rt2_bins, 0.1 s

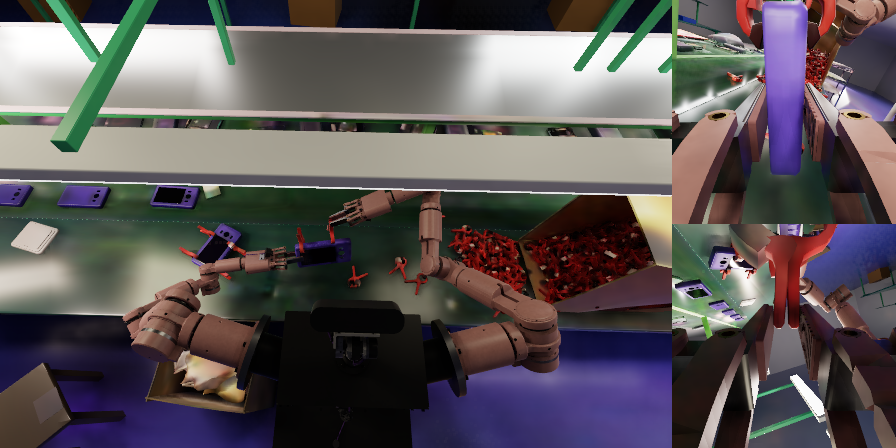R 398 52 313, -24 90 -35, -95 -16 26, 18. L 329 176 165, 17 -99 0, -93 -16 32, 22. Camera -129 31 1253, 48 1 -88, 3 -100 0

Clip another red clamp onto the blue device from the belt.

0 126 127 122 128 128 128 255 128 128 128 128 128 128 255
